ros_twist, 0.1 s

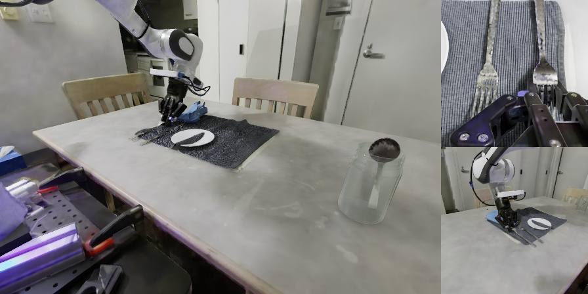R 545 207 18, -57 -2 -82, -4 100 0, 23. Camera 45 -443 299, 71 55 -44, 61 -79 -1

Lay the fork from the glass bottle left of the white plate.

twist: {linear: {x: 0.002, y: -0.003, z: 0.001}, angular: {x: 0.00, y: 0.00, z: 0.00}}
gripper: {position: 0.004}
